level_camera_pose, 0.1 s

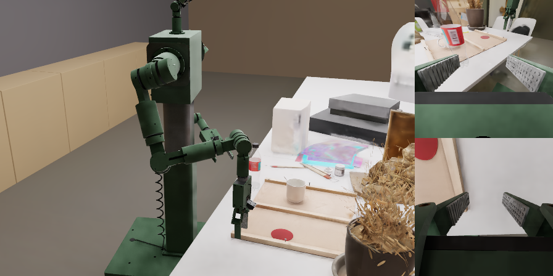R 127 877 1382, 0 100 0, -40 0 -92, 65. L 85 831 1963, 40 38 -84, -90 0 -43, 85. Base. Camera 959, 0 34 94, 100 0 0
R532719595500600500460500408065 L521708741540538416410500457085 B500500500

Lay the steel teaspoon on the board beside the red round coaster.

R532719595500600500460500408064 B510501504
